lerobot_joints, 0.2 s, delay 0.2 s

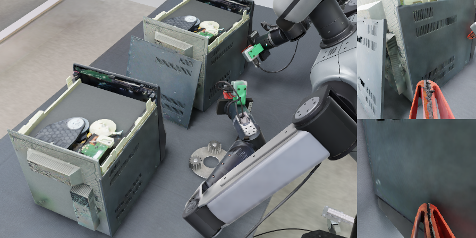R joints 6 101 -35 -84 -72 3, 371 -389 134, 73 -11 -67, 67 -10 74, 0. L joints 11 153 -46 127 55 -61, 322 -74 180, 65 -76 -8, -76 -63 -14, 0. Camera -18 904 1015, 34 -65 -68, -89 -46 0
{"right_j1.pos": 6.0, "right_j2.pos": 100.5, "right_j3.pos": -34.7, "right_j4.pos": -84.0, "right_j5.pos": -72.5, "right_j6.pos": 2.9, "right_grip.pos": 0, "left_j1.pos": 11.2, "left_j2.pos": 153.5, "left_j3.pos": -45.7, "left_j4.pos": 126.5, "left_j5.pos": 54.8, "left_j6.pos": -60.9, "left_grip.pos": 0}

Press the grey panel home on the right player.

{"right_j1.pos": 6.5, "right_j2.pos": 100.9, "right_j3.pos": -35.5, "right_j4.pos": -85.5, "right_j5.pos": -72.0, "right_j6.pos": 2.8, "right_grip.pos": 44, "left_j1.pos": 11.4, "left_j2.pos": 153.6, "left_j3.pos": -45.6, "left_j4.pos": 126.6, "left_j5.pos": 55.6, "left_j6.pos": -60.7, "left_grip.pos": 44}
